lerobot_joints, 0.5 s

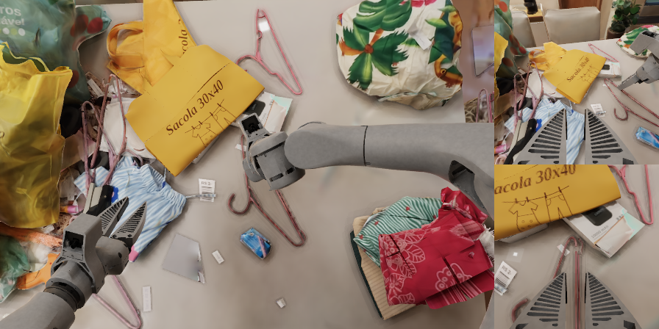R joints 27 -27 -107 -105 132 -26 -59, 444 39 40, 26 14 -96, 46 -89 -1, 33. L joints 126 30 -56 -166 -67 50 8, 301 286 205, 69 -16 -71, -23 -97 0, 32. Camera 175 -27 1056, 24 9 -97, 2 -100 -9
{"right_j1.pos": 26.9, "right_j2.pos": -27.3, "right_j3.pos": -107.0, "right_j4.pos": -104.7, "right_j5.pos": 131.7, "right_j6.pos": -25.7, "right_j7.pos": -58.6, "right_grip.pos": 28, "left_j1.pos": 126.2, "left_j2.pos": 29.6, "left_j3.pos": -55.8, "left_j4.pos": -166.3, "left_j5.pos": -66.6, "left_j6.pos": 50.1, "left_j7.pos": 8.1, "left_grip.pos": 27}

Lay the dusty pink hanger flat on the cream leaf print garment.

{"right_j1.pos": 31.1, "right_j2.pos": -24.4, "right_j3.pos": -113.9, "right_j4.pos": -103.4, "right_j5.pos": 132.6, "right_j6.pos": -21.3, "right_j7.pos": -54.0, "right_grip.pos": 29, "left_j1.pos": 126.2, "left_j2.pos": 29.6, "left_j3.pos": -55.8, "left_j4.pos": -166.3, "left_j5.pos": -66.6, "left_j6.pos": 50.1, "left_j7.pos": 8.1, "left_grip.pos": 28}
